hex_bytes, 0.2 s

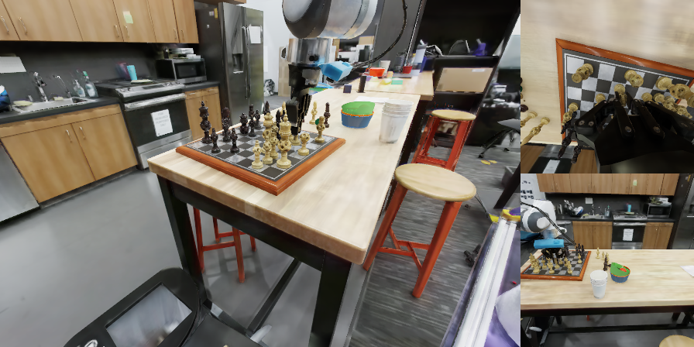R 96 197 602, -6 100 3, -47 0 -88, 20. Camera 273, -1 49 87, 100 2 0

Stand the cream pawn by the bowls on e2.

804800838800800800FFF
